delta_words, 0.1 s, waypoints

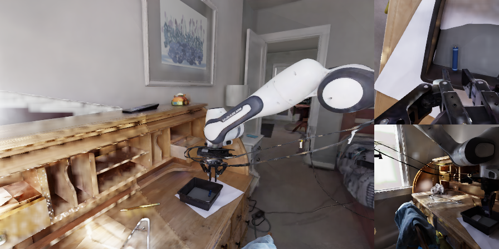R 123 445 813, 0 100 -1, -96 0 28, 23. Camera 537, 0 21 98, 100 1 0

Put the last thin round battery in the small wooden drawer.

R left 11 down 3 away 4 tipaway 0 close 1
